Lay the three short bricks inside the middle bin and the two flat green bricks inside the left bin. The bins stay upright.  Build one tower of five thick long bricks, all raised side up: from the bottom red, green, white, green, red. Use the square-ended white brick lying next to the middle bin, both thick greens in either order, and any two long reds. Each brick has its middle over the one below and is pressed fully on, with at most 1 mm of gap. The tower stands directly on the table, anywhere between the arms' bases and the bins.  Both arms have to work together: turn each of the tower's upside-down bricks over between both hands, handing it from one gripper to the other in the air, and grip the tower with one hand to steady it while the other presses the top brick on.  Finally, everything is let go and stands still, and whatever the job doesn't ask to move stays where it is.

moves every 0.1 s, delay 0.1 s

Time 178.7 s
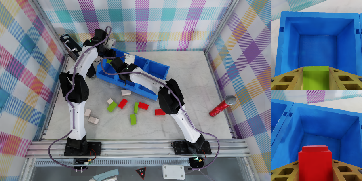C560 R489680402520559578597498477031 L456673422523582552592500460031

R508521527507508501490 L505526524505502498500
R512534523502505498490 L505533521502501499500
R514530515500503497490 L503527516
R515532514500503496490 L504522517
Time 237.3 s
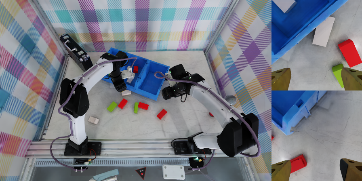C560 R546678348490595530594499534064 L470684365504600505536503407067

L491500479500530498505
L491500478500531499507
L492500478500531499500
L492501478500531499506
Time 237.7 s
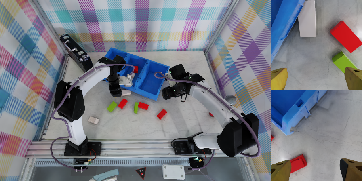C560 R546678348490595530594499534064 L466686359503600503510503401075

L491502478500531499500
L491502477500530500507
L491502477500530501505
L491502477499529501507
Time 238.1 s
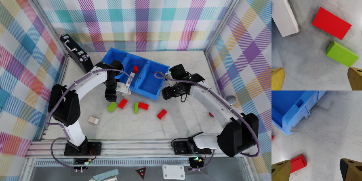C560 R546678348490595530594499534064 L462688352502600502483502402083

L491503476499528501505
L490504475499527502506
L489504475499526502500
L490506477499524502506
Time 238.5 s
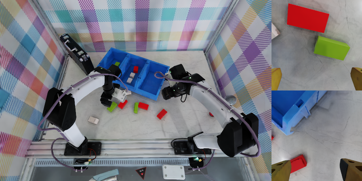C560 R546678348490595530594499534064 L459691346500600500460500408090

L491507481498522501505
L493508483498519501500
L496505488499514500500
L498505492500509500500
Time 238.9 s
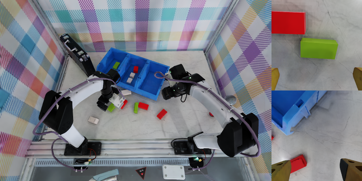C560 R546678348490595530594499534064 L456693342499600499447498415095

L500504496500507499500
L501506497500505500500
L501507496499504500500
L500509496498504500500
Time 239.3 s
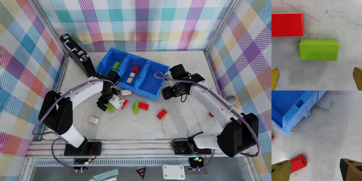C560 R546678348490595530594499534064 L456695343499600501443500418095

L500511495498504500500
L500510494497503501500
L499509493497503501500
L499507492496502501500
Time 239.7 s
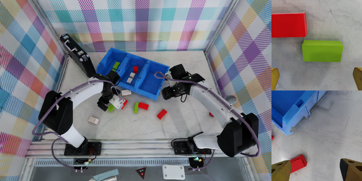C560 R546678348490595530594499534064 L457696343500600503442502418095

L498507491496502501500
L498507491495503502500
L498507491495503502500
L498506492496502501500
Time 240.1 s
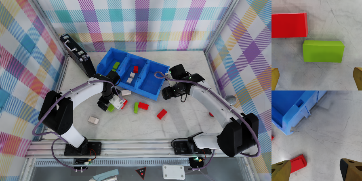C560 R546678348490595530594499534064 L457696343500600502441502419095

L498505492496502501500
L498503493497501501500
L499501496
L500500496
